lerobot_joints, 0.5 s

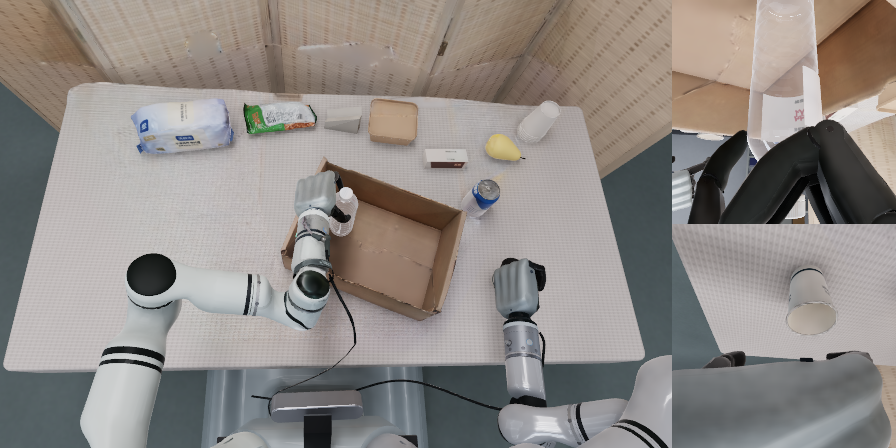R joints 22 -72 -7 -120 -52 94 -107, 314 -433 150, 13 -63 -77, 98 20 0, 81, tips -3 87 133, -11 152 143, -18 80 87, -32 84 75, -49 86 65. L joints -84 -104 -45 -87 -11 82 56, 479 -44 172, 15 -75 -64, 98 20 -1, 56, tips 21 87 127, 42 134 145, 31 82 79, 47 86 69, 60 82 57. Camera 148 4 969, 33 -4 -94, 2 -100 4
{"right_j1.pos": 21.8, "right_j2.pos": -72.1, "right_j3.pos": -6.8, "right_j4.pos": -119.9, "right_j5.pos": -52.2, "right_j6.pos": 94.5, "right_j7.pos": -107.3, "right_grip.pos": 80, "right_thumb_x.pos": -2.9, "right_thumb_y.pos": 87.1, "right_thumb_z.pos": 132.6, "right_index_x.pos": -11.2, "right_index_y.pos": 152.1, "right_index_z.pos": 142.9, "right_middle_x.pos": -18.1, "right_middle_y.pos": 80.1, "right_middle_z.pos": 87.1, "right_ring_x.pos": -32.4, "right_ring_y.pos": 84.0, "right_ring_z.pos": 75.3, "right_little_x.pos": -49.1, "right_little_y.pos": 86.1, "right_little_z.pos": 64.9, "left_j1.pos": -83.6, "left_j2.pos": -103.9, "left_j3.pos": -45.1, "left_j4.pos": -86.6, "left_j5.pos": -11.1, "left_j6.pos": 81.7, "left_j7.pos": 55.9, "left_grip.pos": 55, "left_thumb_x.pos": 20.8, "left_thumb_y.pos": 87.3, "left_thumb_z.pos": 127.2, "left_index_x.pos": 41.6, "left_index_y.pos": 134.1, "left_index_z.pos": 144.7, "left_middle_x.pos": 31.1, "left_middle_y.pos": 82.1, "left_middle_z.pos": 78.9, "left_ring_x.pos": 47.2, "left_ring_y.pos": 85.9, "left_ring_z.pos": 68.9, "left_little_x.pos": 59.8, "left_little_y.pos": 81.7, "left_little_z.pos": 57.5}

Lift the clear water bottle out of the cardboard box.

{"right_j1.pos": 21.8, "right_j2.pos": -72.1, "right_j3.pos": -6.8, "right_j4.pos": -119.9, "right_j5.pos": -52.2, "right_j6.pos": 94.5, "right_j7.pos": -107.3, "right_grip.pos": 86, "right_thumb_x.pos": -2.8, "right_thumb_y.pos": 87.9, "right_thumb_z.pos": 132.0, "right_index_x.pos": -11.3, "right_index_y.pos": 151.9, "right_index_z.pos": 142.9, "right_middle_x.pos": -18.1, "right_middle_y.pos": 80.1, "right_middle_z.pos": 87.1, "right_ring_x.pos": -32.4, "right_ring_y.pos": 84.0, "right_ring_z.pos": 75.3, "right_little_x.pos": -49.1, "right_little_y.pos": 86.1, "right_little_z.pos": 64.9, "left_j1.pos": -64.9, "left_j2.pos": -91.4, "left_j3.pos": -43.4, "left_j4.pos": -109.7, "left_j5.pos": 7.9, "left_j6.pos": 83.0, "left_j7.pos": 41.5, "left_grip.pos": 30, "left_thumb_x.pos": 20.8, "left_thumb_y.pos": 87.1, "left_thumb_z.pos": 127.4, "left_index_x.pos": 41.6, "left_index_y.pos": 134.1, "left_index_z.pos": 144.7, "left_middle_x.pos": 31.1, "left_middle_y.pos": 82.1, "left_middle_z.pos": 78.9, "left_ring_x.pos": 47.2, "left_ring_y.pos": 85.9, "left_ring_z.pos": 68.9, "left_little_x.pos": 59.8, "left_little_y.pos": 81.7, "left_little_z.pos": 57.5}
